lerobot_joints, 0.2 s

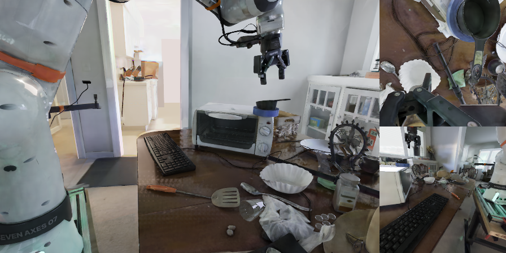R joints 0 26 8 -74 -9 110 104, 740 50 346, 18 -6 -98, 98 -9 18, 89. Camera 94 -431 393, 49 82 -28, 86 -51 0
{"j1.pos": -0.2, "j2.pos": 26.0, "j3.pos": 7.6, "j4.pos": -73.6, "j5.pos": -9.0, "j6.pos": 110.1, "j7.pos": 103.6, "grip.pos": 100}

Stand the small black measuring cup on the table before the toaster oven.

{"j1.pos": 1.6, "j2.pos": 31.8, "j3.pos": 6.5, "j4.pos": -64.2, "j5.pos": -10.6, "j6.pos": 105.9, "j7.pos": 107.1, "grip.pos": 100}
